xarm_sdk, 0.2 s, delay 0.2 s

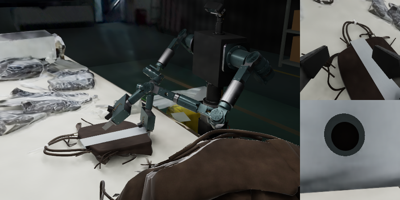R 452 2 24, 13 -1 -99, -7 -100 0, 79. L 714 182 226, 63 -37 -68, -35 -92 18, 80. Camera 1028 1677 894, -32 -88 -34, -94 34 0
right.set_servo_cartesian([452.1, 2.5, 23.8, 179.8, -7.4, -3.9])
right.set_gripper_position(844)
left.set_servo_cartesian([714.2, 181.9, 226.1, 165.5, -45.1, -10.7])
left.set_gripper_position(848)

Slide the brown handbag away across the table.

right.set_servo_cartesian([478.3, 2.0, 23.7, 179.7, -8.5, -3.9])
right.set_gripper_position(846)
left.set_servo_cartesian([715.4, 187.6, 231.8, 166.5, -46.1, -12.1])
